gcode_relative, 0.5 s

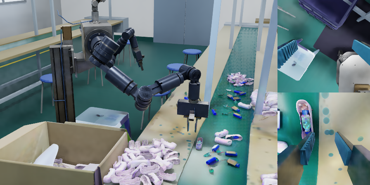R 507 -578 81, 1 0 -100, -87 49 0, 33. L 463 435 153, 28 2 -96, 1 -100 -2, 91. Base. Camera -112 -2015 852, 21 92 -34, 98 -22 0

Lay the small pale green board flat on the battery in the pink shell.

T1 G91 G1 X-7.3 Y6.9 Z6.5 A0.1 B-0.1 C-0.1 S33.5
